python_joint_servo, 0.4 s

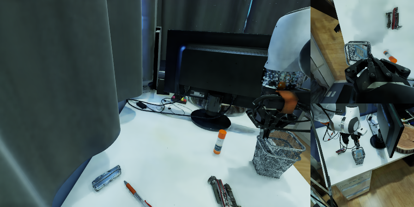R joints 25 23 -7 -120 -2 138 54, 539 154 145, -6 -11 -99, 54 83 -12, 4. Camera 298 627 448, 83 -31 -47, -33 -94 4
arm.servo_j([0.432, 0.398, -0.129, -2.093, -0.038, 2.403, 0.939])
arm.gripper.move(0.004)

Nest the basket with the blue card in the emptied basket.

arm.servo_j([0.418, 0.452, -0.117, -2.073, -0.005, 2.434, 0.927])
arm.gripper.move(0.000)
